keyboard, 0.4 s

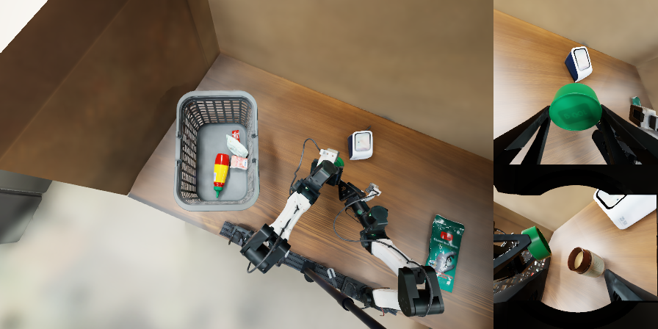R 408 1086 122, -34 33 88, 67 75 -3, 90. L 343 1027 188, 65 60 48, 76 -47 -44, 67. Camera 1199, 0 98 19, 100 0 0

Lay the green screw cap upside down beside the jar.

R> d7 r21 w1 k5 q7 j14 L> a10 r4 s5 i10 e10 l6 x41
